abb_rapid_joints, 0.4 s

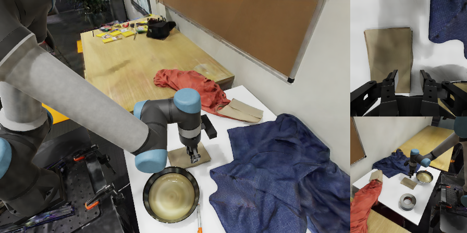R joints -211 -59 117 -148 -90 -15, 522 -152 84, 0 0 -100, -26 -96 0, 38. Camera 308 -492 711, 31 63 -71, 84 -53 -10
MoveAbsJ [-210.6,-58.8,116.9,-147.8,-90.0,-15.3], vmax, fine, tool0;
g_MoveTo 37.7;

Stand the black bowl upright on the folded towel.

MoveAbsJ [-204.8,-58.9,115.2,-139.0,-103.1,7.0], vmax, fine, tool0;
g_MoveTo 37.8;
